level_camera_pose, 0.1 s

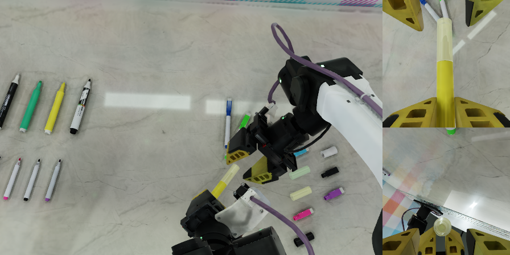R 92 665 170, -68 63 -37, 72 47 -51, 41. L 38 667 107, 3 72 70, 66 51 -55, 14. Camera 755, 0 94 35, 100 0 0
R523666293432563463572547449041 L510667277503572570566551445014

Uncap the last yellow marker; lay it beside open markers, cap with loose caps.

R521666293429560463569549447041 L511664278504570572568550447000
